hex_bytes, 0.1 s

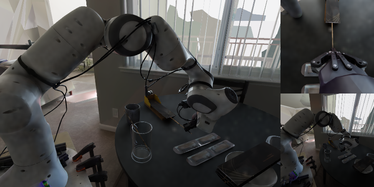R 258 522 734, -26 81 52, 90 1 44, 5. Camera 562, 0 39 92, 100 -1 0

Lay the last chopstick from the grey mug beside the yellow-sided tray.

81A800814800800800FF8
